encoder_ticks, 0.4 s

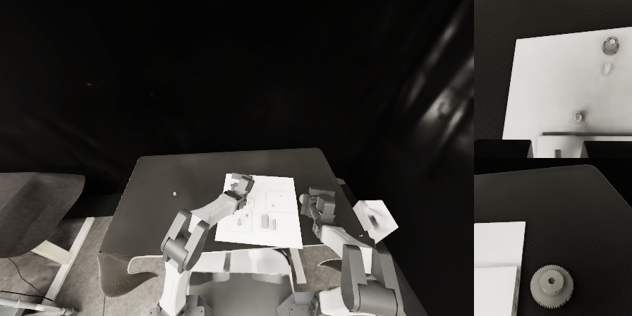R joints -10 87 36 20 0 0, 391 -317 59, 85 -15 -50, -17 -99 0, 56. L joints -34 118 84 -18 -26 -14, 445 32 46, 71 5 -70, -11 -98 -18, 7. Camera -58 20 865, 70 0 -72, -2 -100 -2
1939,3037,2463,2279,2051,2050,56,1665,3386,3003,1848,1756,1891,7

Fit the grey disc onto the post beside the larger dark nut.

1939,3042,2465,2280,2049,2048,56,1665,3385,3002,1856,1755,1890,0
